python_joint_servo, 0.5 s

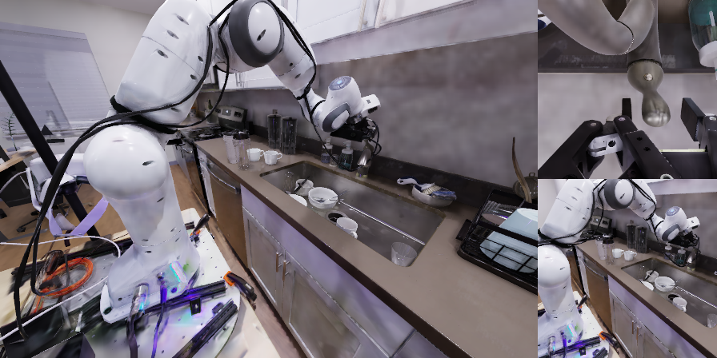R joints -1 36 -1 -93 19 180 -18, 861 -47 219, 76 -1 -65, 1 100 0, 49. Camera 29 -416 412, 53 72 -45, 80 -60 -1
arm.servo_j([-0.014, 0.626, -0.011, -1.625, 0.328, 3.134, -0.315])
arm.gripper.move(0.049)

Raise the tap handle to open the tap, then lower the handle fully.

arm.servo_j([-0.002, 0.652, -0.030, -1.584, 0.324, 3.111, -0.301])
arm.gripper.move(0.005)
